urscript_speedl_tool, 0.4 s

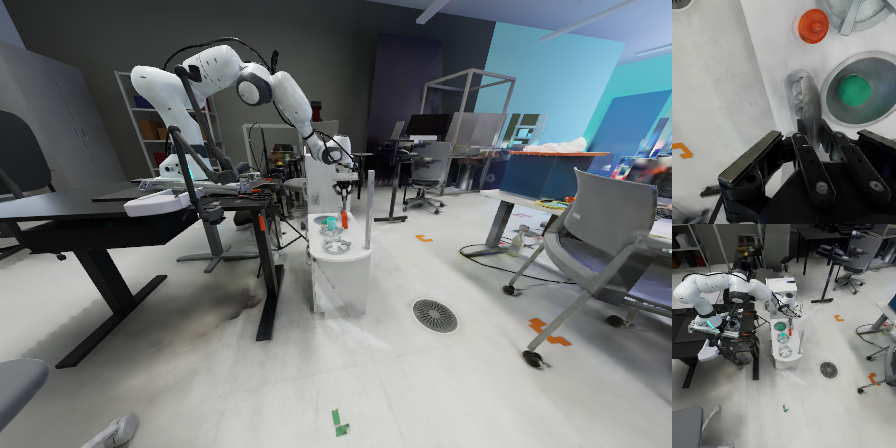R 52 302 1094, 6 98 17, -100 6 4, 21. Camera 453, 0 39 92, 100 0 0

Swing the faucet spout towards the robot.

speedl(in_tool([-0.005, 0.029, -0.001, 0.00, 0.00, 0.60]), a=5)
rq_move(201)
